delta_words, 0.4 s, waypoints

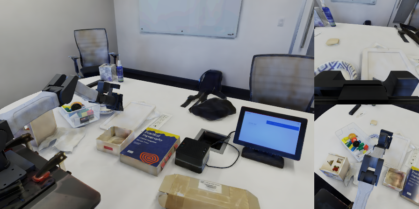R -236 580 1102, 40 49 77, 90 -4 -44, 44. Camera 615, 0 44 90, 100 0 0

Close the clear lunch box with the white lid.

R left 2 down 7 near 4 tipnear 1 tipleft 1 open 1
